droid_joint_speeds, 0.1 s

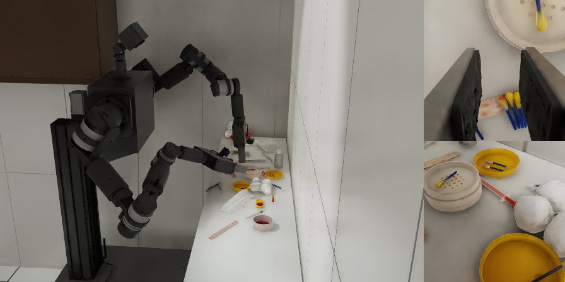R joints 142 -63 10 121 4 -58 -120, 443 -92 86, 70 59 -41, 64 -77 0, 80. L joints -36 112 -158 54 46 81 -67, 459 49 58, 11 -4 -99, 0 -100 4, 18. Camera 526 -1776 800, -10 93 -34, 99 10 0

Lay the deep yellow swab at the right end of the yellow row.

[0.00, 0.00, 0.00, 0.00, 0.00, 0.00, 0.00, 0.07, 0.18, 0.06, -0.06, -0.15, 0.32, -0.09, 0.91, 0.79]
